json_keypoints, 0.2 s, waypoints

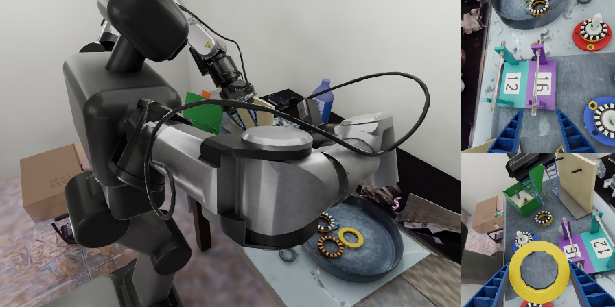R 307 -224 221, 1 86 -52, 96 -16 -25, 64. L 355 -33 172, 15 -65 -75, -98 -1 -19, 37. Camera -111 -650 659, 42 67 -62, 84 -54 0
{"right": {"points": [306.3, -326.7, 283.2, 267.2, -217.5, 231.3, 347.1, -230.6, 210.7]}, "left": {"points": [337.5, 45.0, 261.8, 326.9, -33.2, 166.9, 383.3, -32.8, 177.7]}}

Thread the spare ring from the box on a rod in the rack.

{"right": {"points": [289.1, -381.1, 294.4, 264.4, -280.3, 223.8, 336.5, -293.1, 218.5]}, "left": {"points": [369.9, -26.2, 248.7, 349.0, -75.3, 138.6, 396.5, -78.8, 141.5]}}
